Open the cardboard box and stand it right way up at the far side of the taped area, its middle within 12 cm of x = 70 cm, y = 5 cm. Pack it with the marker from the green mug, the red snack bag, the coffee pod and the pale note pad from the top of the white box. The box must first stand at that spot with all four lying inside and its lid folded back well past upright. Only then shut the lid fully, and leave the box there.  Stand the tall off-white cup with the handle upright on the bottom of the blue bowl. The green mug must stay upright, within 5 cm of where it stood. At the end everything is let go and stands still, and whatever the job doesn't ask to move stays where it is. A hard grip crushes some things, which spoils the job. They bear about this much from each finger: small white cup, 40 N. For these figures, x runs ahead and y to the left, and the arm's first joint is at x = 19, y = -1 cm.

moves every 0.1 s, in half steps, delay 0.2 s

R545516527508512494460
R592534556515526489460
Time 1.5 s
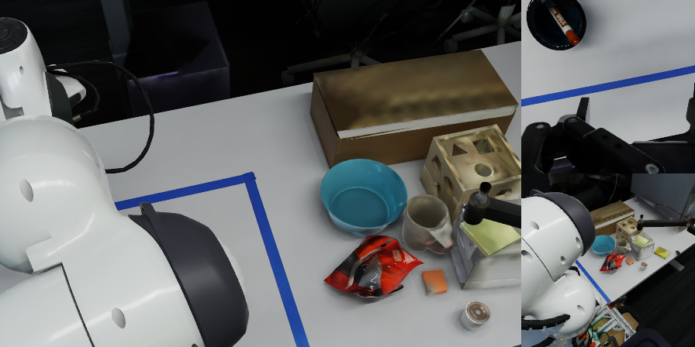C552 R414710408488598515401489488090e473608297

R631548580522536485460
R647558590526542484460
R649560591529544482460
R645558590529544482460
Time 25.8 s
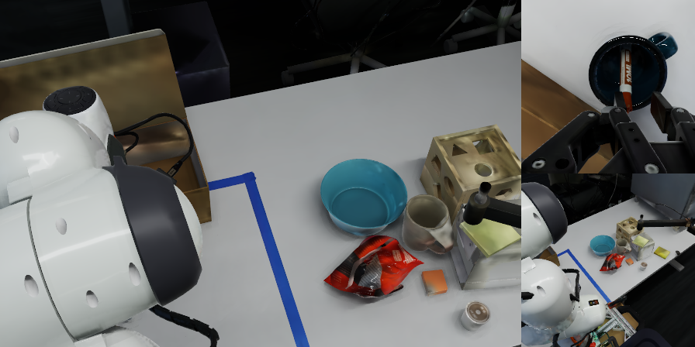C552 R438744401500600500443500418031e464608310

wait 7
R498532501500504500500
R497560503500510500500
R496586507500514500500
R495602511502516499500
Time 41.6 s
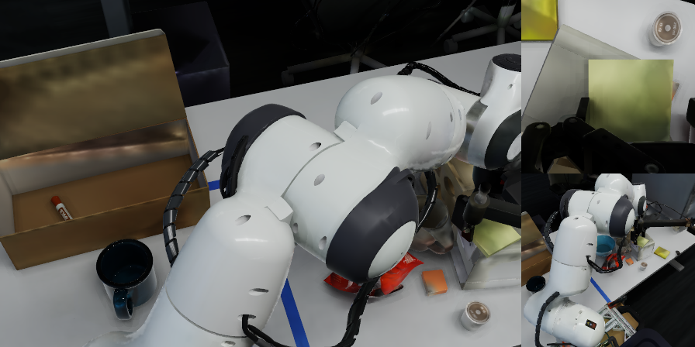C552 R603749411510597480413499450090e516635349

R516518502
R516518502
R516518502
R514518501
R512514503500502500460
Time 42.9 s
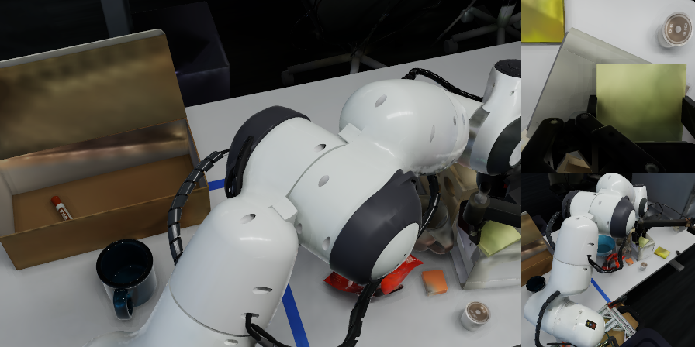C552 R605750411512598481413501451076e517636350

R496508499
R496478499
R496450499
R459428501495504503490
R421410502493510504490
R370410504489514504490
R328418505486518505490
R301432498485520505490
R295440491485520505490
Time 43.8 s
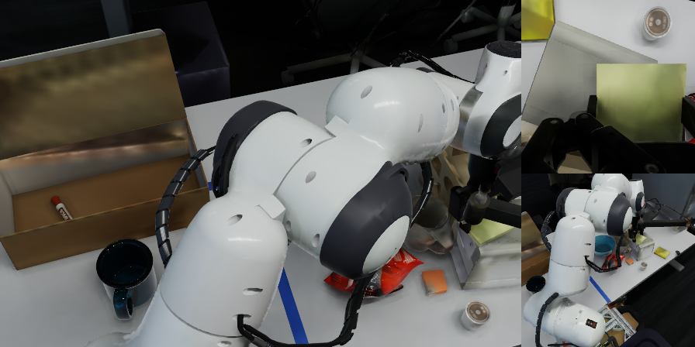C552 R597743413510597478411499455076e512632349

R298444487485518503490
R302446486487518501490
R305452491489516502490
R305454497492512500490
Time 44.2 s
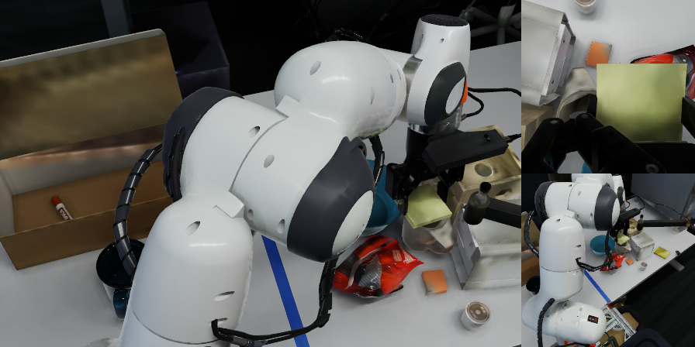C552 R569738417505595471407494465076e502625347

R306460506496510501490
R306464512498508501490
R307470518501506502490
R310472523
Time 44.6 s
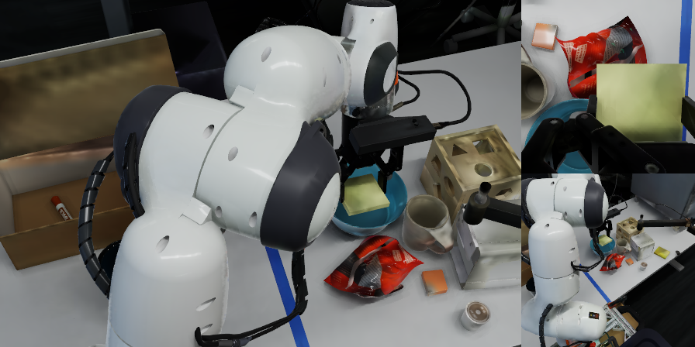C552 R542736421505594467405494470076e493620345

R313476528503502503490
R316478533505500503490
R319482536508498502490
R320484540508498502490
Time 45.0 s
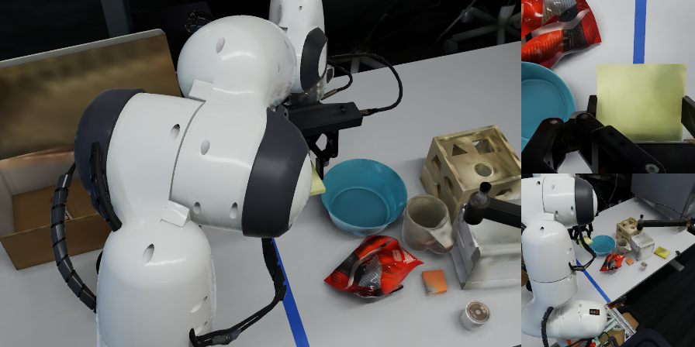C552 R514735428505595468405495470076e485618344

R323486545510498500490
R324490549510498500490
R325492555510496502490
R325496562510496502490
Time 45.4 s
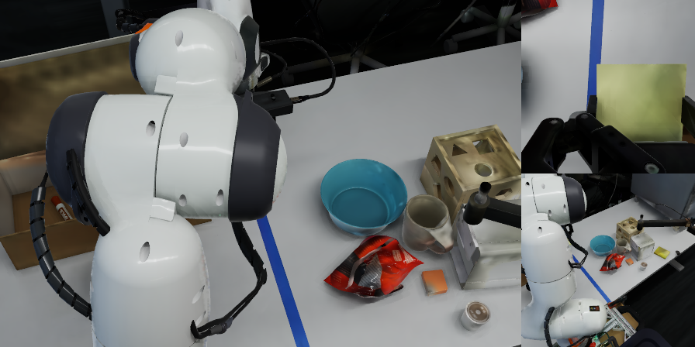C552 R488735435507596472405497468076e479618346

R328508566510496502490
R332518567508498502490
R370558556506498501490
R409594544
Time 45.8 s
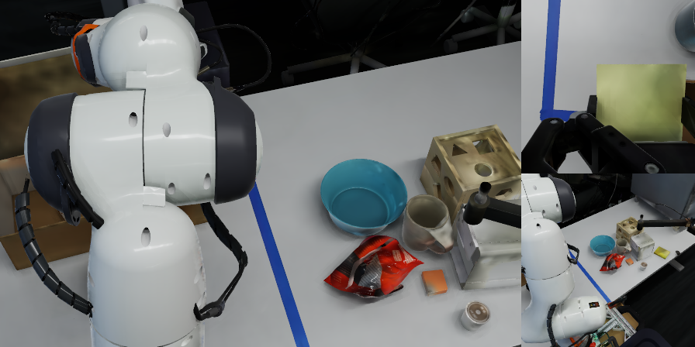C552 R462736443508597477406499465076e474621351

R456626531
R483642521e484562568
R496644516e485564564
R499640512
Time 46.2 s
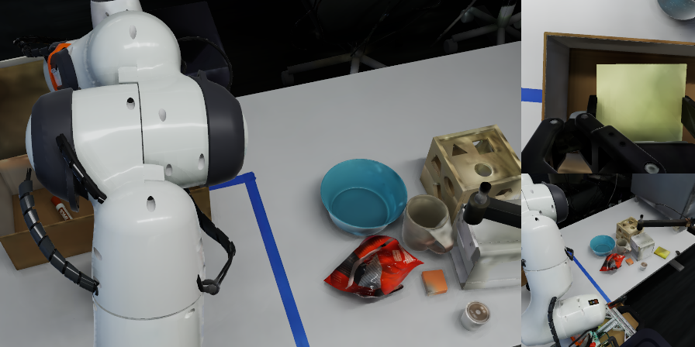C552 R447751447507597479407499464076e471628360

R495614511
R495590513
R494560515
R496540518
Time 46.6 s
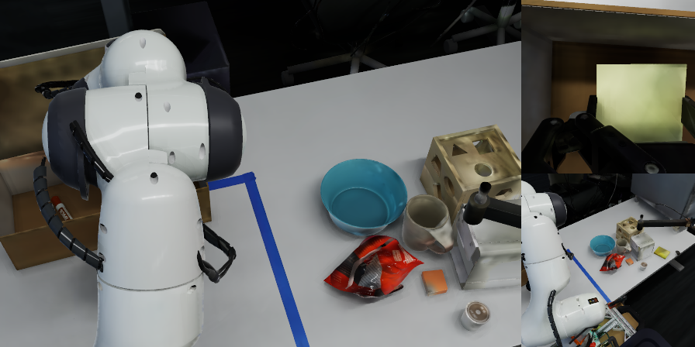C552 R448775447506597478407498464076e470638369

R498522516
R498510516
R499500514
R497496512
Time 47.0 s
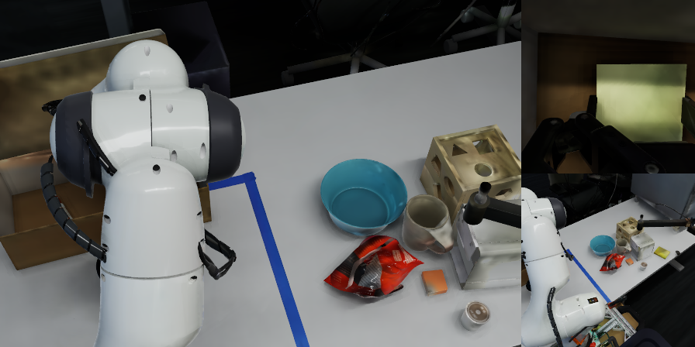C552 R447784447506597478407498464076e469643373

R497492512503498497514
R497492512503498497514
R497492512503498497514
R498490510503498497509
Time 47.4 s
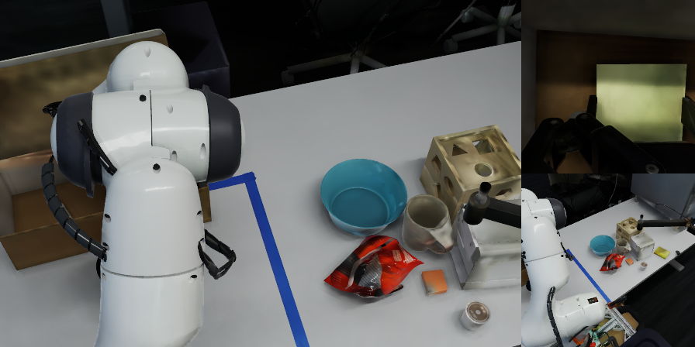C552 R447785448506597478407498464078e469644374

R498490508
R499492504
R502494500
R504494499
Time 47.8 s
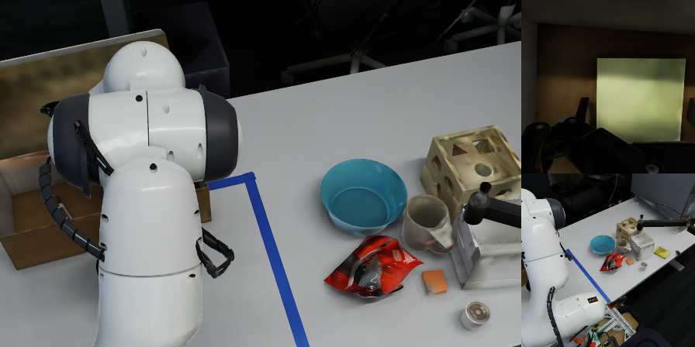C552 R447784449507598479407499464090e468644374

R505496497
R503496497
R501496496
R501496496
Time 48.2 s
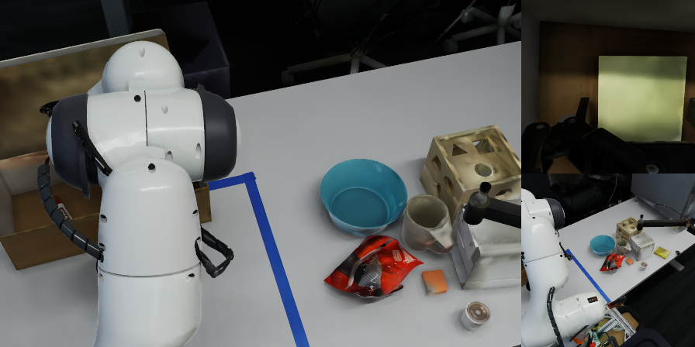C552 R447784450508598480407500464090e468644374

R501496496
R501496496
R501496496
R501496496
R501496496
R499498494
R499498494
R499500494
R499500494
R499498496
hold
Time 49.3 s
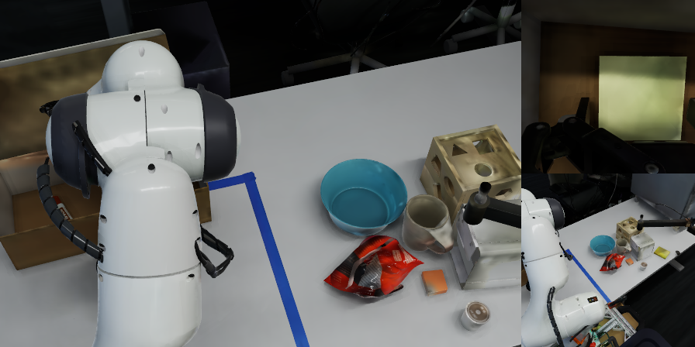C552 R447784449508598480407500464090e468644374

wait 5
R500448500
R500394500
R500344502
R500316500
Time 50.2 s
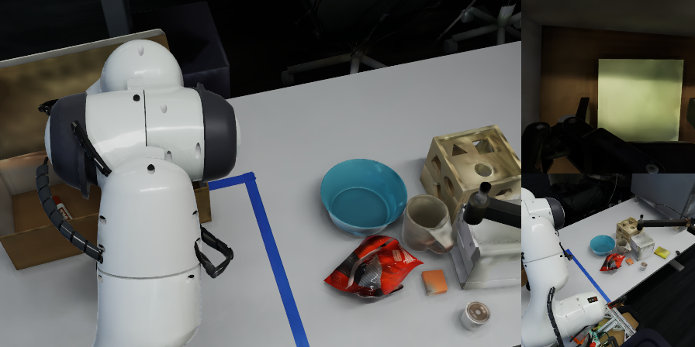C552 R447781449509597479407500463090e468642372

R512314495503504505481
R525324489507506506481
R573374486520516509483
R614418486533524510492
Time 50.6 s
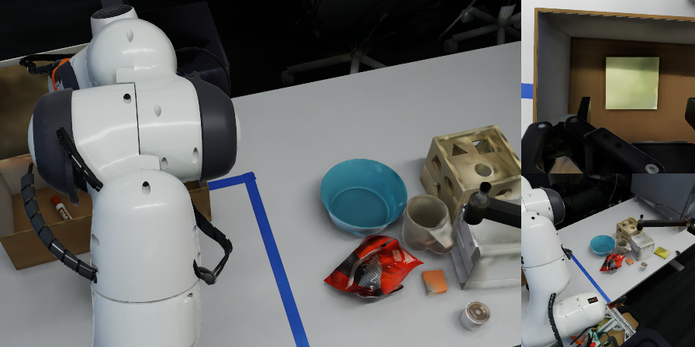C552 R448755451511598481406503465083e469631363

R649466486542530512500
R668494486551534512500
R672506485553536510500
R669508482555536509500
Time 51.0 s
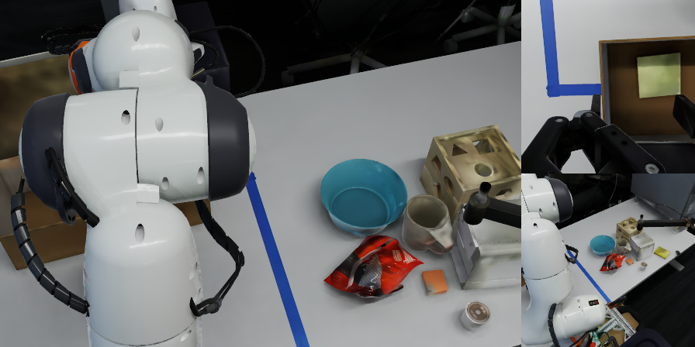C552 R465741451507600495403506478070e474620349

R664504477554536507500
R661500470552538506500
R660498457549540503500
R660496447545540500500
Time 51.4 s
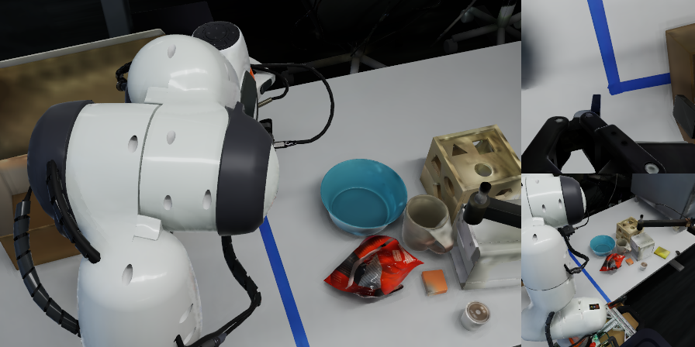C552 R493743448506598519400506500070e479615339

R656496430540542497500
R653496417536542496500
R644496402528544494500
R641496391524544493500
